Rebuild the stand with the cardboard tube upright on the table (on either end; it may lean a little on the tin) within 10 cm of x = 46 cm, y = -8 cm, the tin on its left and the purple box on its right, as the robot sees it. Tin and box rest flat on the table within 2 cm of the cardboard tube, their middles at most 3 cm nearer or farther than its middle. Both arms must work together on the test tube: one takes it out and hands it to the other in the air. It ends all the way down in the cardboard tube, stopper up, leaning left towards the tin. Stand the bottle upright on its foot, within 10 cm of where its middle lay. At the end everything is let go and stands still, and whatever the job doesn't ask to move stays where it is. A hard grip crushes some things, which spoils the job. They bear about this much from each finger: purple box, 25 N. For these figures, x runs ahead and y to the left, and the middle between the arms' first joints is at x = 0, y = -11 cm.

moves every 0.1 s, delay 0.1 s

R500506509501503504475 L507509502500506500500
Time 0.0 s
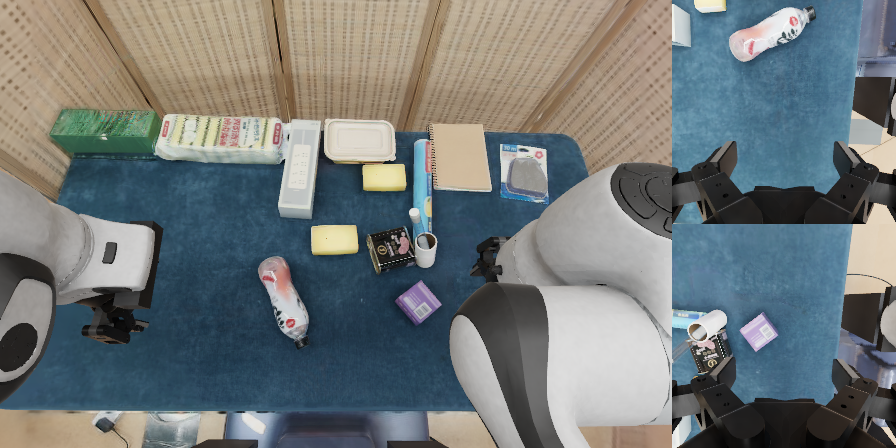C567 R560636279501600498500498400085e561550162 L438633282502600503501503400085e436551161

R499513518502506508475 L515517503500511500500
R498526534504513516475 L529535506500522501500
R498540547505518522489 L540551508499531501500
R499550556504521525500 L548563509498536502500
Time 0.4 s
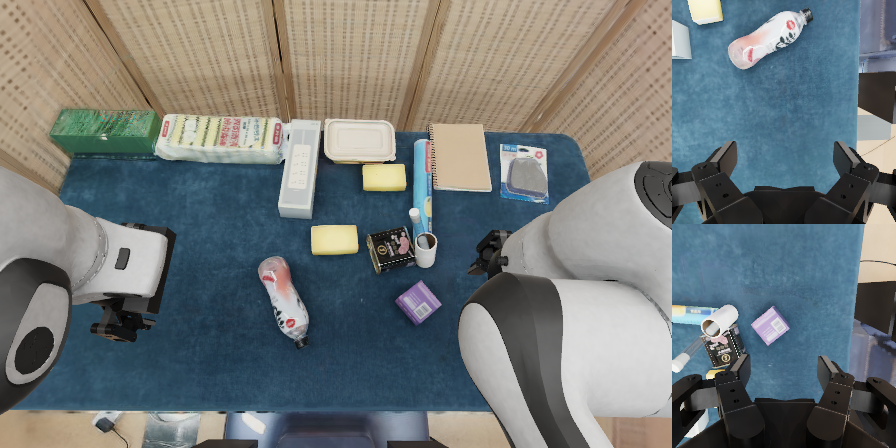C567 R559638284492600504494504400060e562549165 L442636283502600505489505401085e434550162

R500556559504521526500 L551569510496538502500
R499557561504521526500 L551570510496539502500
R498555562504520526500 L550568511496539502500
R498551562504519525500 L549567512497539502500
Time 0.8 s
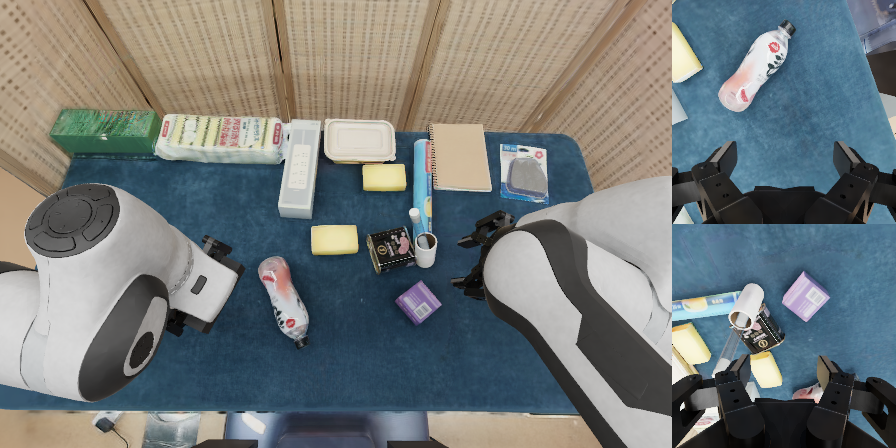C567 R559651301467593517470506405060e565544183 L456653286502600504452504412085e432546175

R499548563504519523500 L549567511497539502500
R502539553503515517500 L547565511497538502500
R503532543502511512500 L546563511497537502500
R502521528501506506500 L537551511497530502500
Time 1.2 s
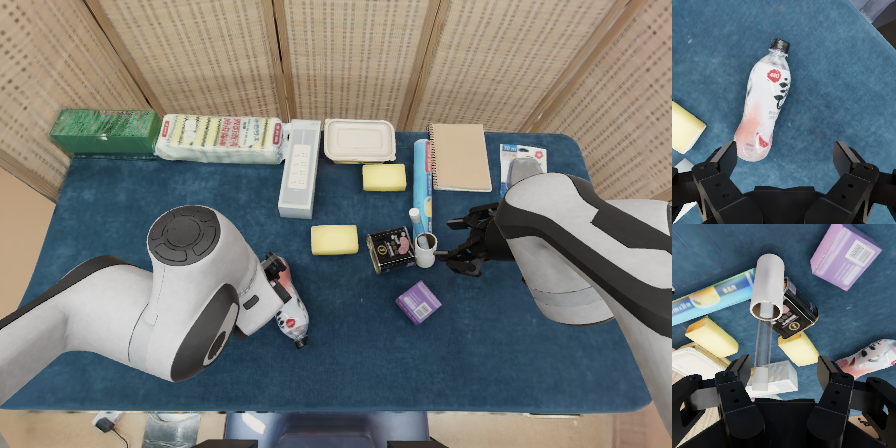C567 R558663315450582529451501413060e567543204 L471670288501600503422503437085e436542194

R500511518501503503500 L529540511497523502500
R499504510 L518525509498514501500
R498501506 L509513508499508501500
R499501504 L503506505499505501500
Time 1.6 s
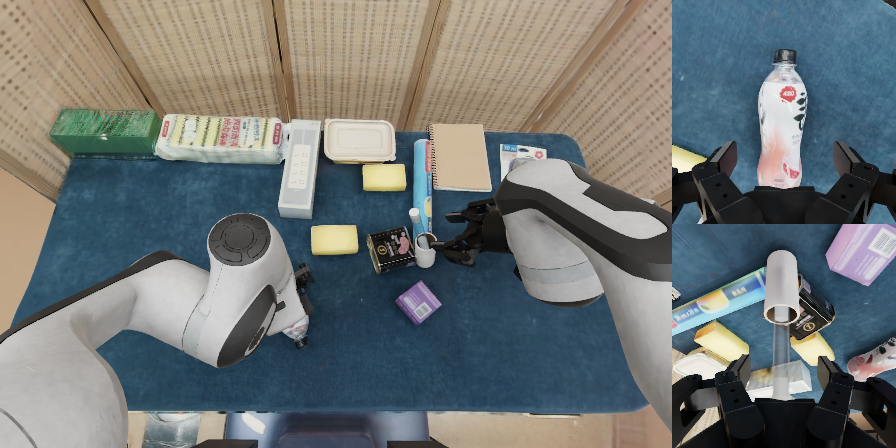C567 R558667320449580531447499415060e565544213 L479682290501600500411501455085e442543208

R499502503 L501502503500503501500
R499502502 L500502502
R499503502 L500503501
R499503501 L500503501
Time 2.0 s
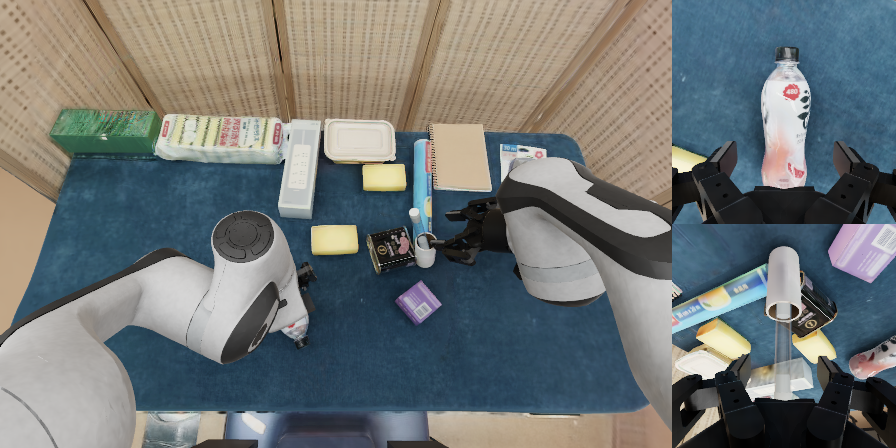C567 R558666321448579532447500415060e565544213 L480682291501600500410501457085e443543210

R500503501 L500503501
R500502501 L500503501
L501503501
L501502501
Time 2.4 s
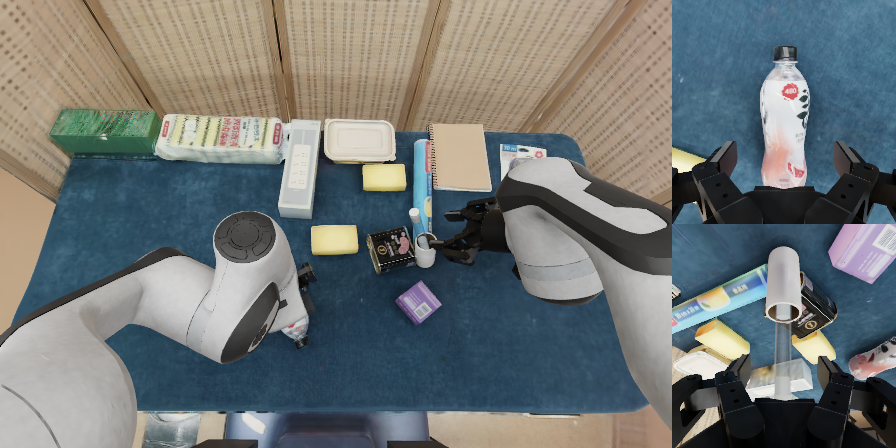C567 R558667321448579532448500415060e565544214 L479682291500600500409500458085e443543210

hold
hold
hold
hold
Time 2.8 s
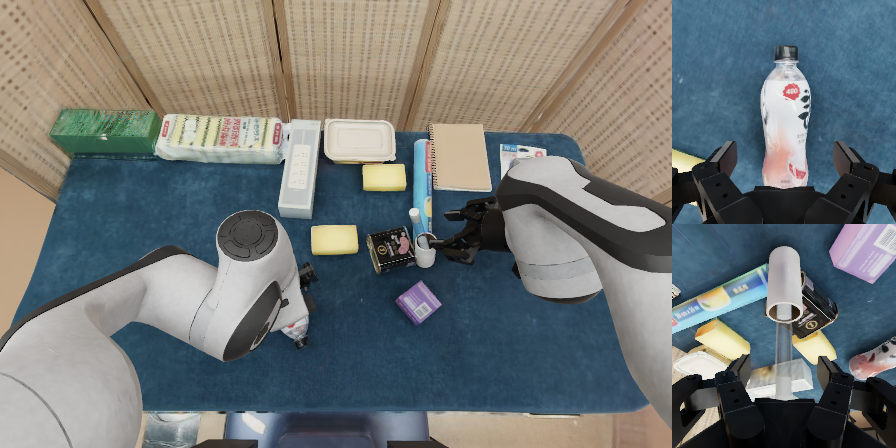C567 R558667321448579532448500415060e565544214 L480683291500600500409500458085e443544211

hold
R497505501 L499508500
R493510503 L499517500
R487520507 L499534501
R482529510 L498549500
R479535513500499499500 L498558500
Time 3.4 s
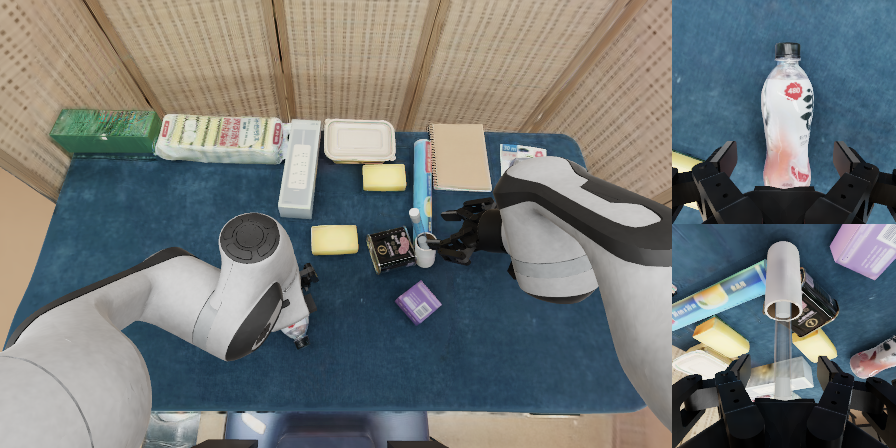C567 R556669322447578533447499415060e564545216 L480687292500600501409500459085e445545215

R479538516 L497562499
R485533514499499497500 L497551499
R490526512499499497500 L497538501
R496515509500500497500 L498520504
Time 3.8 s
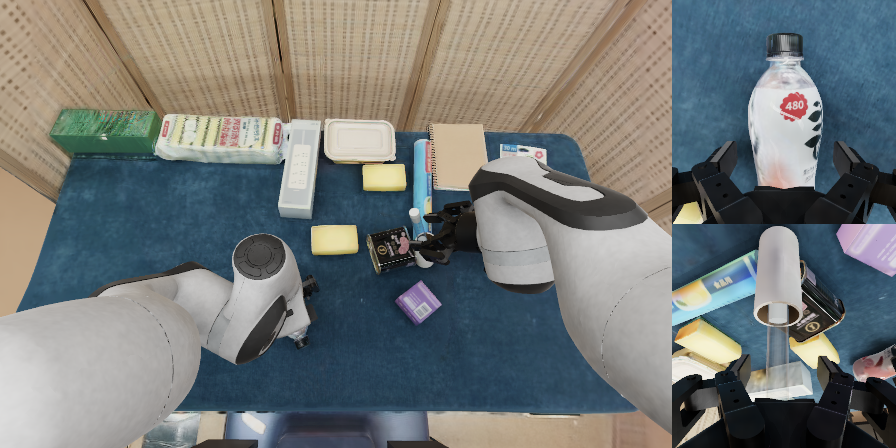C567 R550678325445578531449499414060e561547225 L480703290500600500408500460085e450550228

R499507506 L498507506
R500502504 L497499506
R500500502 L496496505
L496497503
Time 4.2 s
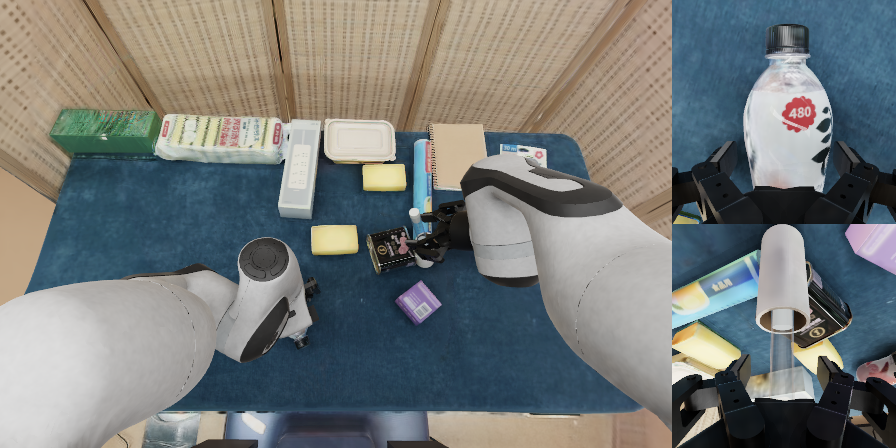C567 R549681326446578531449499414060e560549229 L480707291500600499409500459085e452552233

L497497501
R500500500500501498460 L498498499500499500460
R500500500500500499460 L499498498500500500460
R500500499500500500460 L500498498500500500460
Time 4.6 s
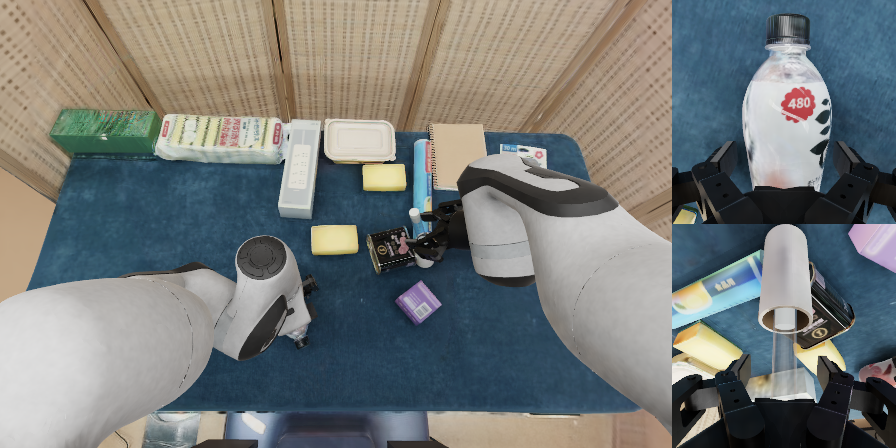C567 R549681327447579532449500414052e559549229 L479707292500600500409500458077e452552233

R501500499499501500460 L500498498500500500460
R501499499499501500469 L500499498500500500460
R501500499499501500480 L500499497500500500460
R501500499499501500480 L500499497500500500460
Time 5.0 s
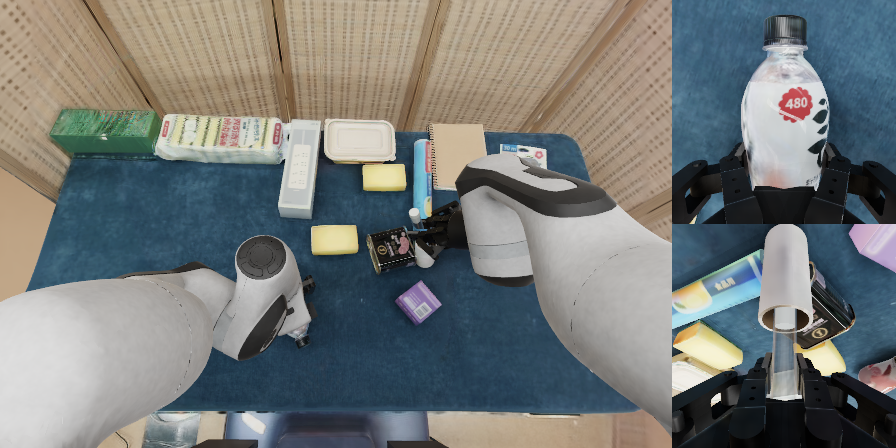C567 R549681327447579532449500414020e559549229 L479707292500600500409500458055e451552233

R501499499500501500480 L500499497500500500460
L500499497
L500499497
R500499498 L500499497
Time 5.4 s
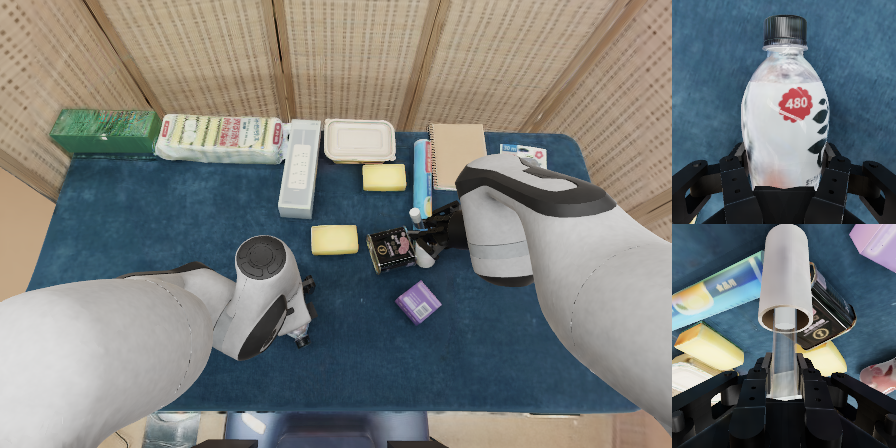C567 R549681327448579532448500415020e559549229 L479707292500600500409500458055e451552233

R500499498 L500499497
R497490499 L500491497
R495481501 L499483497499500499490
R490463503 L499469497495499496490
R487447505 L498456499491497492490
R485434506 L497449500485495485490
R483429507 L496448503480494480490
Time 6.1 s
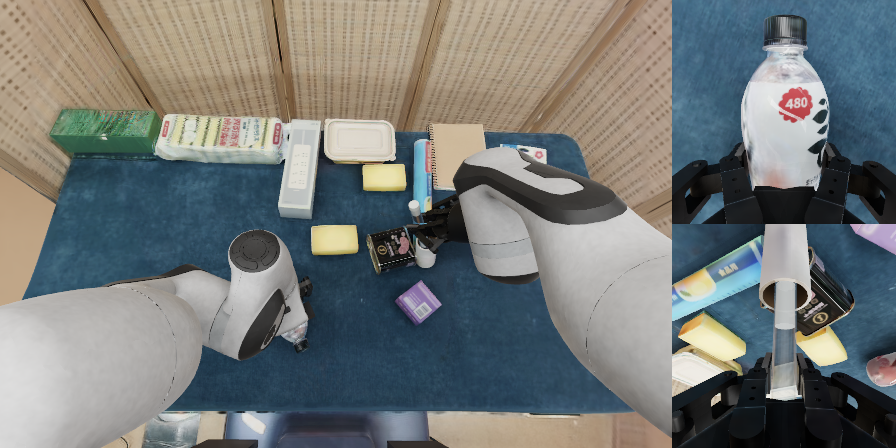C567 R547673329448579532447499415020e560547224 L478702289503600493411499455055e449550229

R482432505501496500490 L496451505476492475490
R480438503500494500490 L498456506474491472490
R477453497499486499490 L500463507472490470490
R474466493498480498490 L501468509471490469490
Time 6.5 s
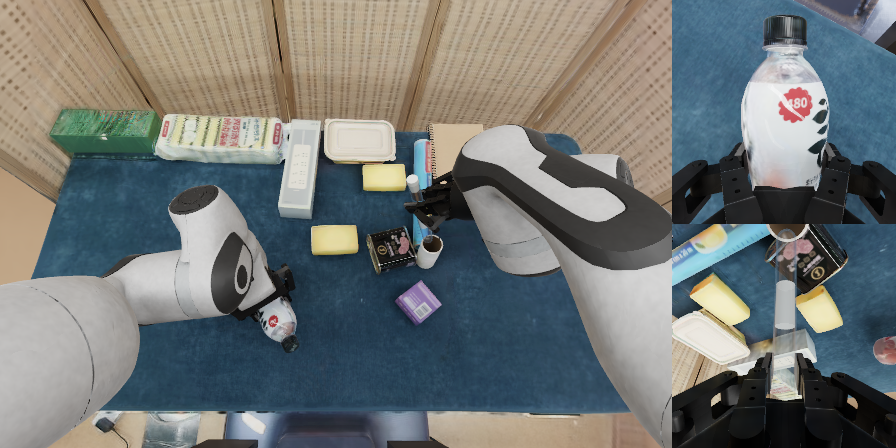C567 R542654331447578532449501414020e563544213 L474689285524592469416504446055e442547224

R472479490498473497490 L502475511471489468490
R471488488498470496490 L504482514470489467490
R471492489499467495490 L504488515470489467490
R473495490499466495490 L503492516470488466490
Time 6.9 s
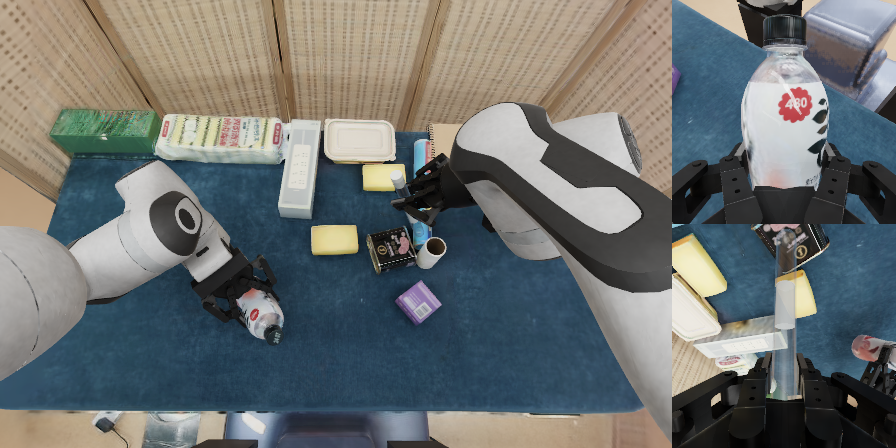C567 R533646328442579518470500405020e563543210 L471680282550570448425506435055e437550231

R479499494499472495490 L503496518470488466490
R486502498499478496490 L501497518471488466490
R494505502499485496490 L500501519473488467490
R499506502499490497490 L500503519474488468490
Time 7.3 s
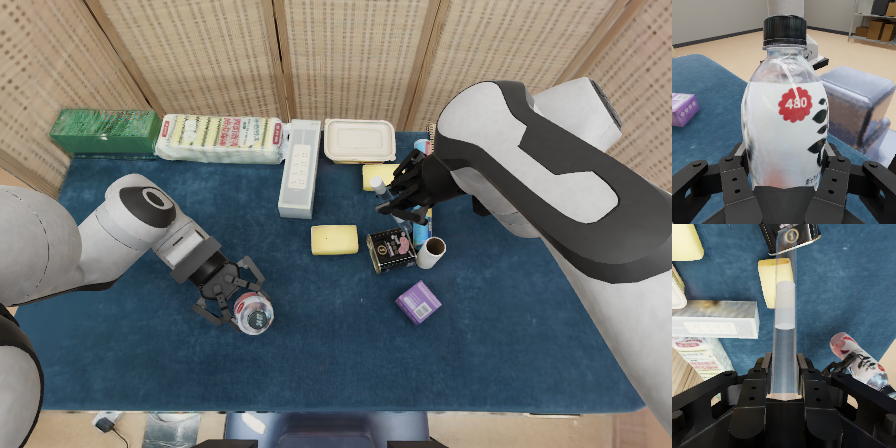C567 R526643325441580505493501400020e562544212 L469679280570535438434501425055e430561248

R502505503499493497490 L501503520480489473490
R503504502499494497490 L502502520485491478490
R503504501499495497490 L504499520493493484490
R503503501499495498490 L506494520498495488490
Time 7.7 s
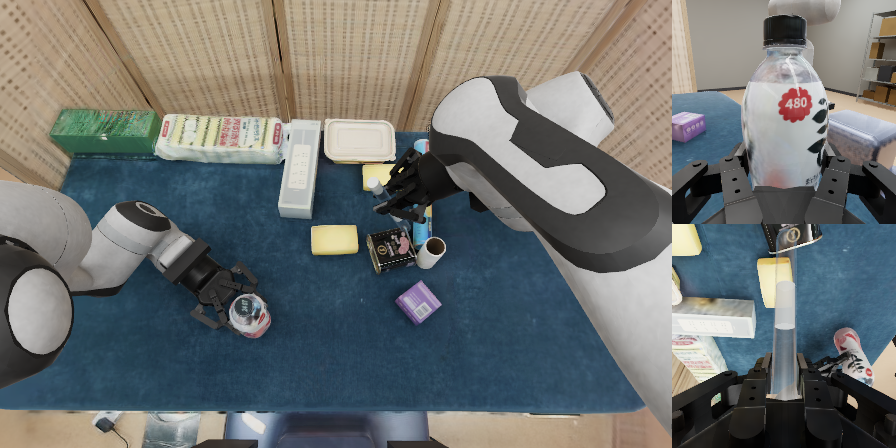C567 R525644325441581502497501400020e561544214 L467682280580507440440495420055e423574260

R503503502499496498490 L507490520501496490490
R502503502499497499490 L507487519502496491490
R502502502 L507488518502496491490
L507489517502496492490
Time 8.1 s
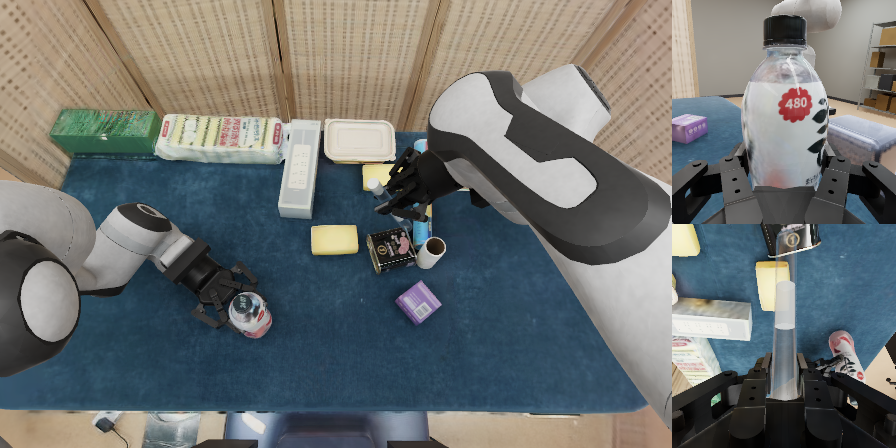C567 R526645325443582499501500400020e561544216 L467682281581504441441495419055e421577262

L505492514501497493490
L503497509501498495490
R500498498 L501501505500499497490
R500498498 L500503501
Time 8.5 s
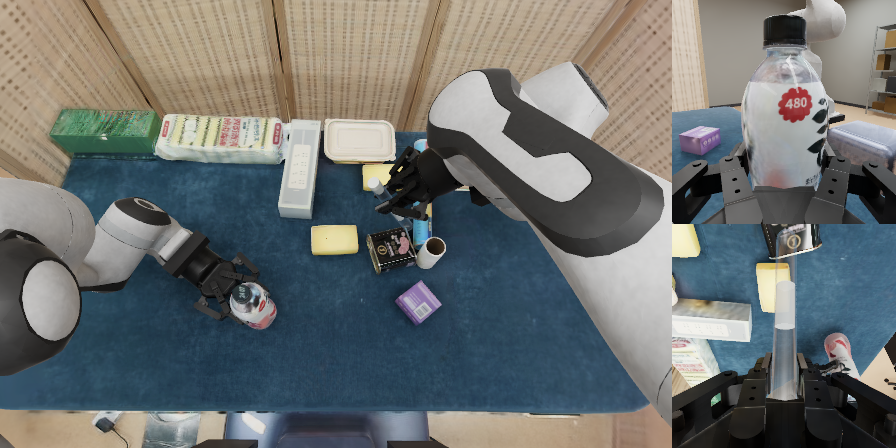C567 R526645326443582499501499400020e561545217 L468679285582500443443500418055e421577263

R500499498 L500503500
R500499499
R500499499
R500499499 L500498500
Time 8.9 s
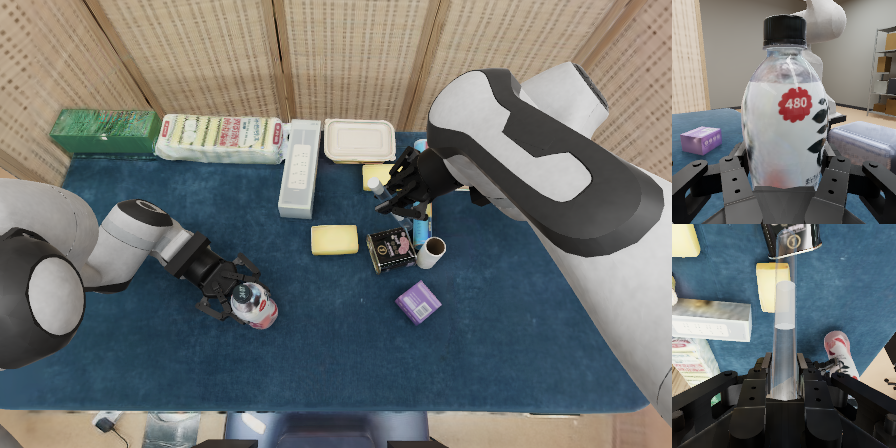C567 R526645326443582499501499400020e561545217 L468681285582499443443500418055e421579264

R500499499 L500497500
R500499499 L500498499
R500499498 L500498499
R500499499 L500498499
R500499499 L500498499
R500499499 L500498499
R500499499 L500501499
R500499498 L500503498
L501507498
L501512498
L501513497
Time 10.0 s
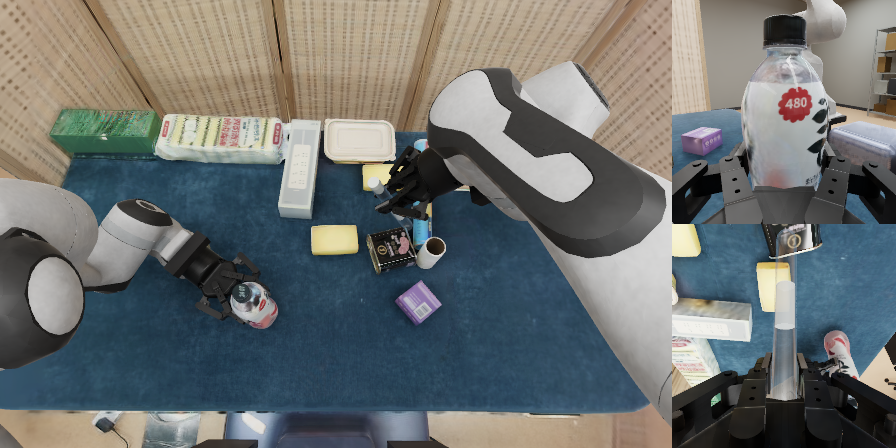C567 R526645326443582499501500400020e561545217 L468681285582499443443500418055e421579264

L501515497
L501514497
L501513498
L501512498
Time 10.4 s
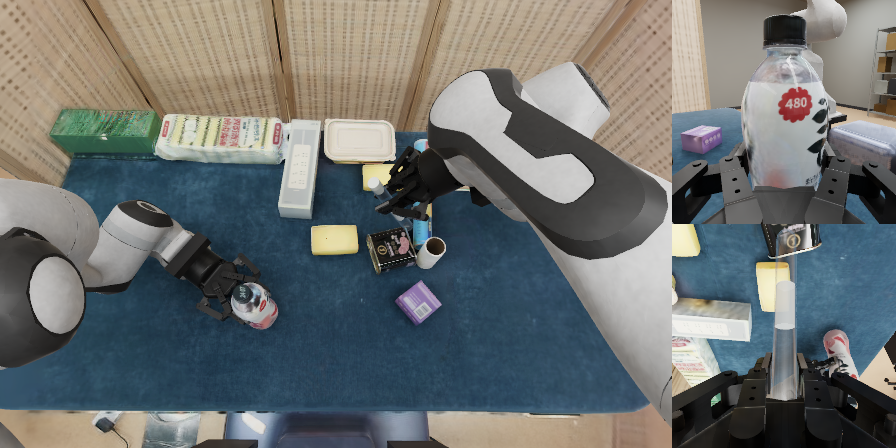C567 R526645325443582499501499400020e561545216 L468682285583499444444500417055e421580264

L501511498
L501510499501501500530
L501510499501501500530
L500509499501501500530
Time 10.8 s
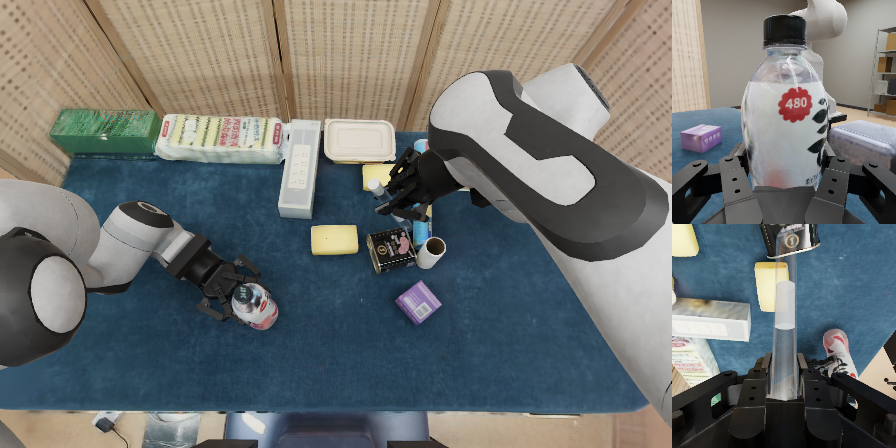C567 R526645325443582499501499400020e561545216 L469682285583499444444500417058e420580264

L500508499501501500524
L499507500501500501511
L498507500
L498507500
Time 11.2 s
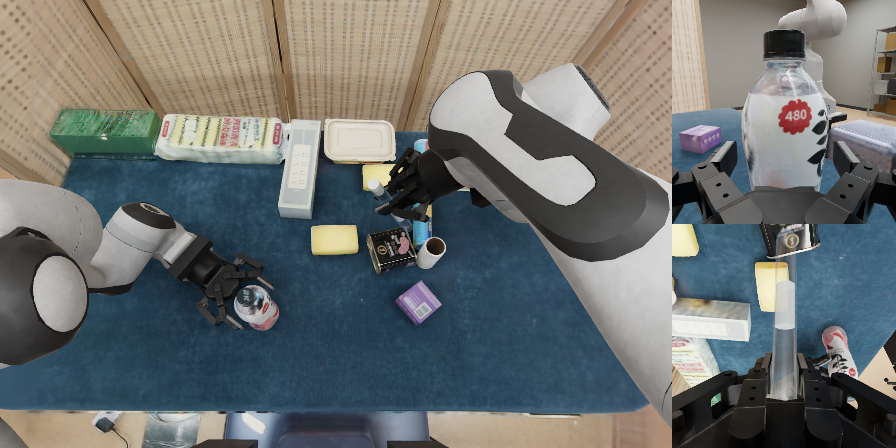C567 R526645325442582499501499400020e561545216 L469683284582498443443500418085e421580265

L498506500
L498504500
L498502500
L498501499
